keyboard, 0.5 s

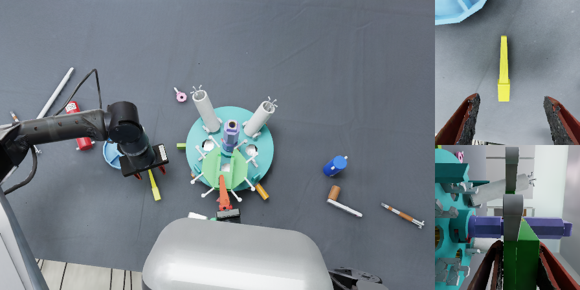R 15 881 150, -15 1 99, 0 -100 1, 22. L -163 966 186, 10 96 -26, 95 -2 31, 51. Camera 1027, 0 96 26, 100 0 0

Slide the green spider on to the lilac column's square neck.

R> x13 L> a4 f5 w2 k1
